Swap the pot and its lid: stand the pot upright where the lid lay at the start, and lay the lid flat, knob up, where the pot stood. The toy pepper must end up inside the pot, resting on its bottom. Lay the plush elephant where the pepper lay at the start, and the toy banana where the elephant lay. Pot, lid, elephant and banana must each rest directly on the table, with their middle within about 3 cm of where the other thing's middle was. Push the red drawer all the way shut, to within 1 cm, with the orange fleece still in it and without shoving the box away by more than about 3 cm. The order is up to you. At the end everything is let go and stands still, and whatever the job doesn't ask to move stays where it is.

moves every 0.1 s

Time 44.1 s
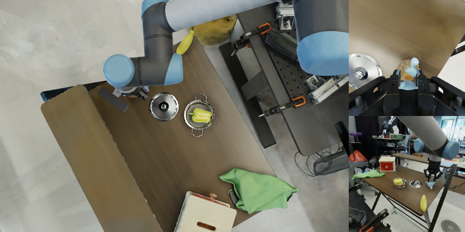C585 R464769296500600500418500557025

R502506500500500500540
R501504500500500500540
R502504500500500499532
R502503500500500499520
R501503500500500500509
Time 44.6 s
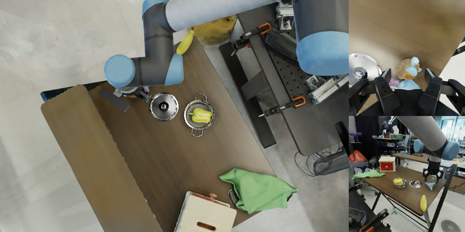C585 R465770296500600500418500557066

hold
hold
hold
hold
R500488500
R500476500
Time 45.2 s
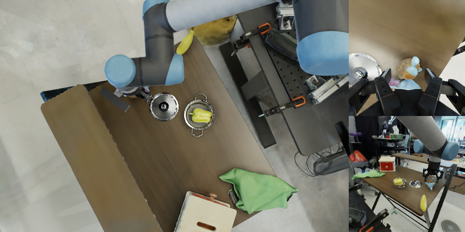C585 R465769296500600500418500557066

R505455504
R509443509
R526455525500500500494
R539478539500499500494
R550499549500499500495
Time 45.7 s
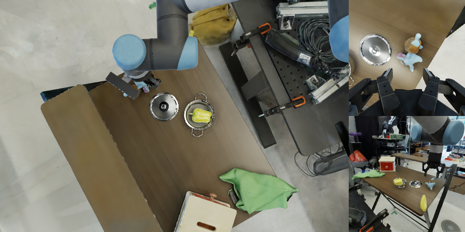C585 R476755306501600500418501557060

R550503549500498501500
R551506549
R551507549500498501500
R547506547
R545506545
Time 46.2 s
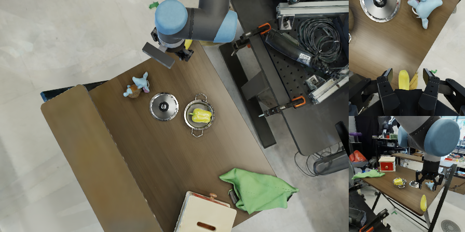C585 R499759327501600500416501555060

R536504536500499501500
R529503529
R515500515
R506498507
R499496501
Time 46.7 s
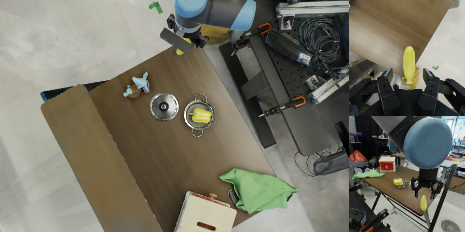C585 R508761336501600500416501554060

R499497501
R499497501
R499497501
R499498500
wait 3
R499513500
R498527500
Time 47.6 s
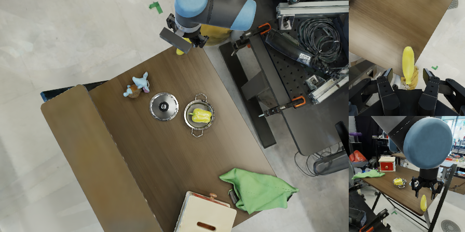C585 R508762336500600500416500554060

R498532499
R499528499
R500520499
R501517499500499499500
R501510499
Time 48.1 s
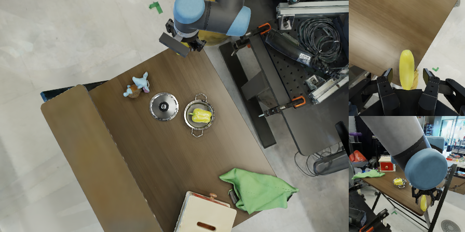C585 R507771337500600500416500554060

R501506499
R501503499500500500460
R501502499500500500460
R501502499500500500460
R500501499500500500460
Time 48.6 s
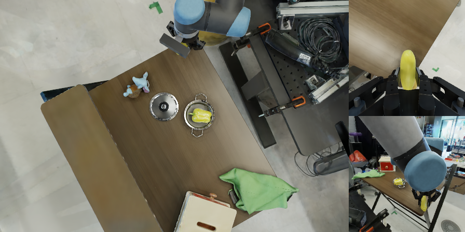C585 R507772336500600500416500554028

R500501499500500500470
R500501500500500500473
R501493500500500500473
R501485500500500500473
R500473500
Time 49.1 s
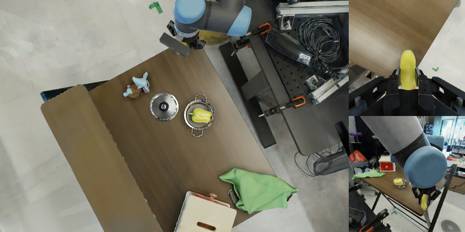C585 R507769336500600500416500554026

R500467500
R499475500
R499488500
R499498500
R499498500
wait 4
R496499483
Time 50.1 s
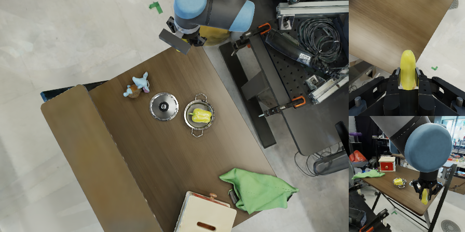C585 R507762336500600500416500554026

R492499467
R487499444
R486500435
R484501427
R485502428
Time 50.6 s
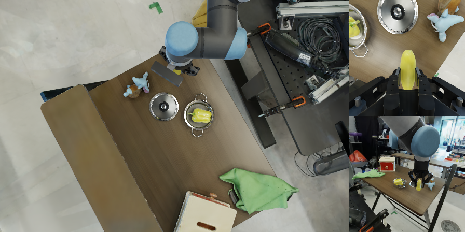C585 R501761310499600500416499554026

R485502428
R485502428
R484502428
R484503428
R485503428
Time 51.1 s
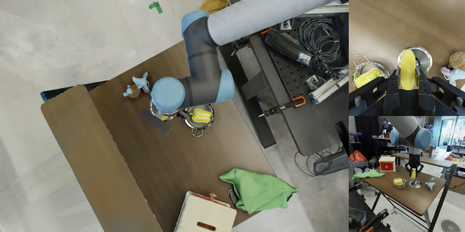C585 R493760277499600500416499554026

R485503428
R485507430
R485511432
R489519446
R492523458
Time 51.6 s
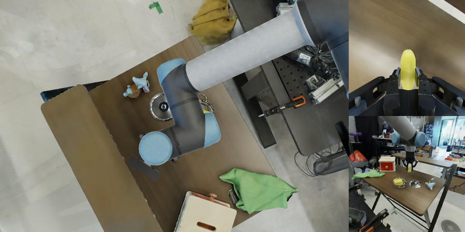C585 R486763247499600500416499554026

R496526477
R498524487
R501521496
R501517498
R500511500
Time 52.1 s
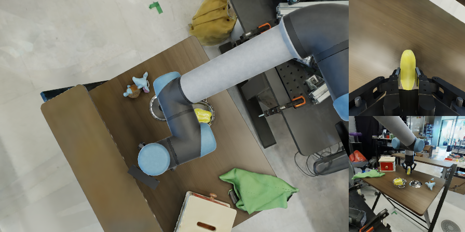C585 R486771242499600500416500554026

R500507501
R500504501500500499522
R501504501500500499522
R501504501500500499522
R501504502500500499514
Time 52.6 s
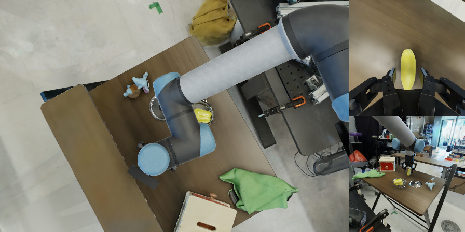C585 R486771242500600500416500554047

R500503501
R500502501
hold
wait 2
R503489502
R506478504
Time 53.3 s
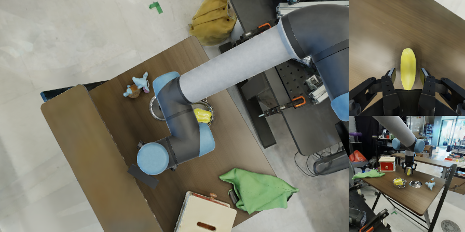C585 R486770243501600500416501554048

R516462512
R524453518
R534448525500500501537
R538448527500500501537
R541449530500500501535
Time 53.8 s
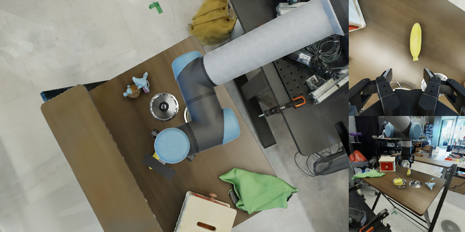C585 R499751252501600500416500554068

R541449530500500501523
R540451529500500500512
R539453528
R532461524
R527468520
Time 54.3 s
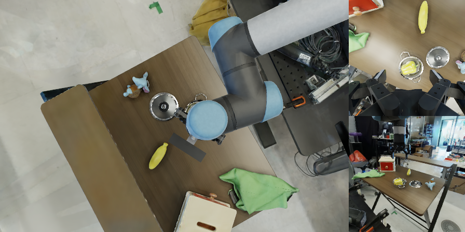C585 R516732264501600500416501554085

R514482510
R507491505
R500498500
hold
R500498500
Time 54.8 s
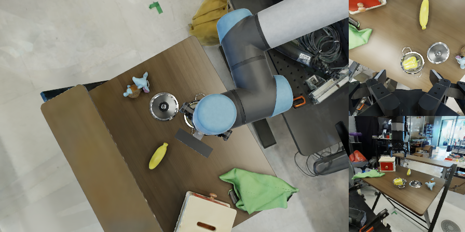C585 R518729266501600500416501554085

hold
hold
hold
hold
hold
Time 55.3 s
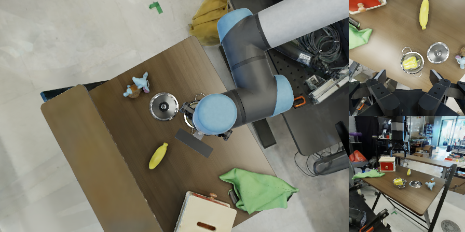C585 R518729266501600500416501554085

hold
hold
hold
hold
hold
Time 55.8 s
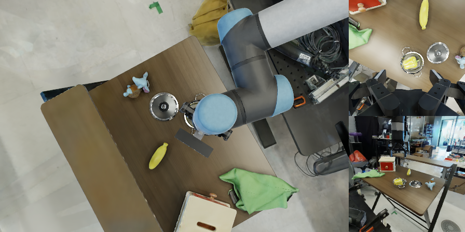C585 R518728266501600500416500554085

done
